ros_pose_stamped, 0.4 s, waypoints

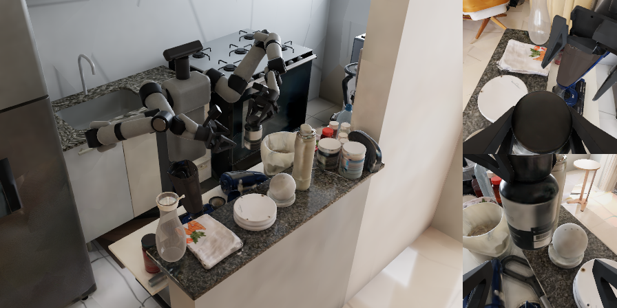R 389 -98 399, 44 83 -34, 88 -47 1, 88. L 420 -13 451, 15 -85 -50, -98 -18 1, 46. Camera 1431 -1022 1284, -62 55 -56, 67 75 0
right_pose: {position: {x: 0.3895, y: -0.0980, z: 0.3986}, orientation: {x: -0.700, y: -0.426, z: -0.493, w: 0.292}}
right_gripper: {position: 0.0881}
left_pose: {position: {x: 0.4198, y: -0.0129, z: 0.4508}, orientation: {x: 0.667, y: -0.553, z: 0.380, w: 0.322}}
left_gripper: {position: 0.0455}

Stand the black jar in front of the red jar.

right_pose: {position: {x: 0.3874, y: -0.0830, z: 0.3962}, orientation: {x: -0.691, y: -0.439, z: -0.485, w: 0.306}}
right_gripper: {position: 0.0899}
left_pose: {position: {x: 0.4200, y: -0.0127, z: 0.4525}, orientation: {x: 0.666, y: -0.555, z: 0.383, w: 0.320}}
left_gripper: {position: 0.0000}
